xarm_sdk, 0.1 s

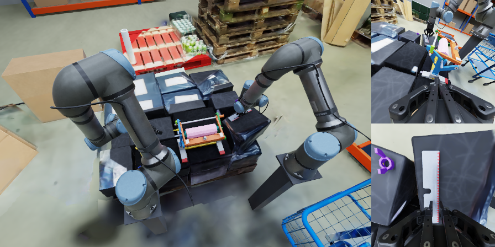R 560 -358 36, -1 0 -100, -94 -34 1, 20. L 411 268 196, -4 -81 -58, -93 -18 31, 0. Camera -264 245 1146, 59 -12 -79, -22 -98 -1
right.set_servo_cartesian([560.3, -358.1, 36.0, 179.6, 0.3, -70.0])
right.set_gripper_position(194)
left.set_servo_cartesian([411.4, 267.8, 196.5, 151.9, -49.0, -57.4])
left.set_gripper_position(0)

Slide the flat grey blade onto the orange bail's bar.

right.set_servo_cartesian([560.4, -358.1, 33.1, 179.6, 0.4, -70.0])
right.set_gripper_position(195)
left.set_servo_cartesian([411.4, 267.9, 196.4, 151.9, -49.0, -57.4])
